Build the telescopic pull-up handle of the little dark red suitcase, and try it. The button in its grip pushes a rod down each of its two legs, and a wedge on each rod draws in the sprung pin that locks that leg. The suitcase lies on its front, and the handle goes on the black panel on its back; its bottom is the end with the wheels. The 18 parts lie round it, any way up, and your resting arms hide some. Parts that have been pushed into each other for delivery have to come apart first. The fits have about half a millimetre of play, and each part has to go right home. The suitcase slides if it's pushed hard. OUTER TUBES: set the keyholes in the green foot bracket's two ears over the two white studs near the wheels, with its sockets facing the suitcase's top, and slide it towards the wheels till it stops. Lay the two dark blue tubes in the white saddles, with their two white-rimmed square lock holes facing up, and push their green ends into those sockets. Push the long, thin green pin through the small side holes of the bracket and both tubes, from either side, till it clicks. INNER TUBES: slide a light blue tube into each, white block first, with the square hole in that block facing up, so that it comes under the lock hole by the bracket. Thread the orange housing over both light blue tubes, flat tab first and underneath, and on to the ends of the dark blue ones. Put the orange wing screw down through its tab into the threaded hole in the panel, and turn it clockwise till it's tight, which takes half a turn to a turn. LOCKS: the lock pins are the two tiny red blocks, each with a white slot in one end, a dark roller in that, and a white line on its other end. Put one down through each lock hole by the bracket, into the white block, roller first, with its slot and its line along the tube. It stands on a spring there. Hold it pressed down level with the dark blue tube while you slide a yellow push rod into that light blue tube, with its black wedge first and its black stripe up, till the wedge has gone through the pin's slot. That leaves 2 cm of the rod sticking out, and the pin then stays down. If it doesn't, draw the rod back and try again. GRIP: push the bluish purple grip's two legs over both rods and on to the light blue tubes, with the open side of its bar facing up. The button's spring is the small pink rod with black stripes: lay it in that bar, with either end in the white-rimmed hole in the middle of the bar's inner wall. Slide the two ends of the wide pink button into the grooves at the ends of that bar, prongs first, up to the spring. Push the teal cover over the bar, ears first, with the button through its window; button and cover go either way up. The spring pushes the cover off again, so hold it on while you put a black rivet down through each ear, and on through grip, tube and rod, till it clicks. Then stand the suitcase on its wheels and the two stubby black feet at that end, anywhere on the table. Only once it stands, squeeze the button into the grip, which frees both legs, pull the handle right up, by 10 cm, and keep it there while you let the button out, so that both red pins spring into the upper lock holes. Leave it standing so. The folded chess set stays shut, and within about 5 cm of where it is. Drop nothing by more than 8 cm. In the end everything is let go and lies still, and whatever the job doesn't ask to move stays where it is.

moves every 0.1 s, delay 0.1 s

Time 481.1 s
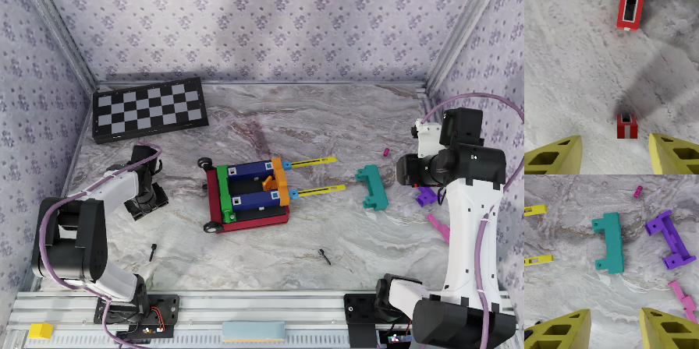C559 R582679357498588547600501503031 L420739362485597517583503556041

L500497511505501500500
L500497511505501500500
L500497509504501500500
L500497507
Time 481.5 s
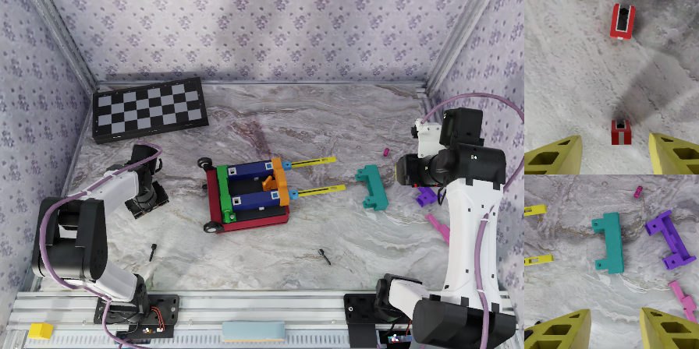C559 R582679357498588547600501503031 L420738364486597519583501555041

L500498504
L500498503
L500498502
L500498501
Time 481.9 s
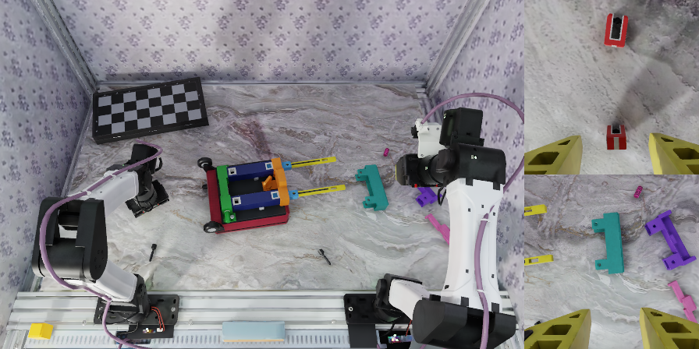C559 R582679357498588547600501503031 L420738364486597521584501555041

L500498501
hold
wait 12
L500500500500500500460
L500500500500500500460
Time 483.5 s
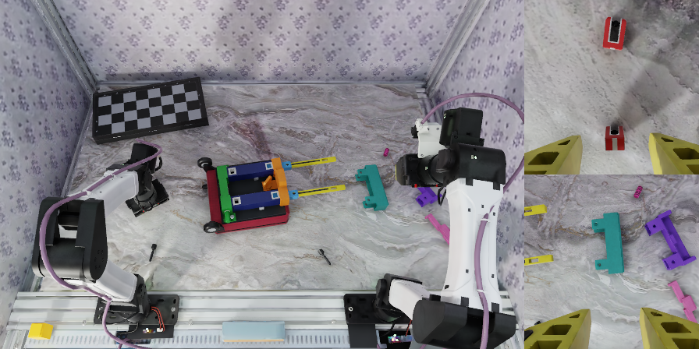C559 R582679357498588547600501503031 L420738365486597521584501555019

L500500500500500500481
L500500500500500500490
L500500500500500500490
L500500500500500500490
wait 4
L501485500500501500490
L503469500500502500490
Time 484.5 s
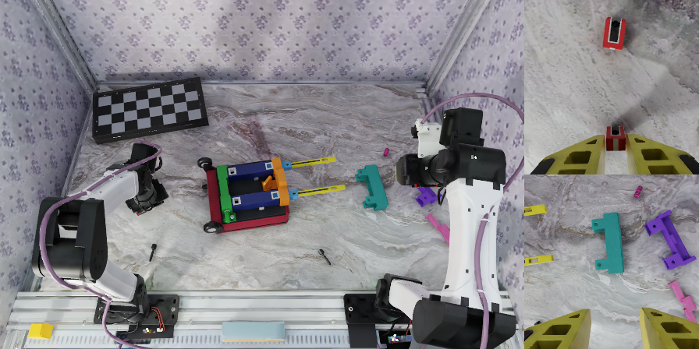C559 R582679357498588547600501503031 L420738365486597521584500555011

L511453501499510500490
L519445499497517500490
L531444496493530500490
L542445492490540501490
